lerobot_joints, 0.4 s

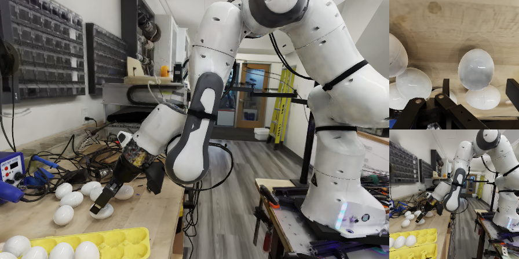R joints 8 36 -4 -130 -6 203 7, 652 54 46, 58 5 -81, -7 100 0, 72. Camera 376 574 382, 4 -98 -20, -100 -5 5
{"j1.pos": 7.7, "j2.pos": 35.8, "j3.pos": -4.3, "j4.pos": -129.8, "j5.pos": -6.3, "j6.pos": 202.5, "j7.pos": 7.5, "grip.pos": 82}

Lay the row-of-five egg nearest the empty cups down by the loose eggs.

{"j1.pos": 6.6, "j2.pos": 21.1, "j3.pos": -3.7, "j4.pos": -138.4, "j5.pos": -8.0, "j6.pos": 195.7, "j7.pos": 7.8, "grip.pos": 100}
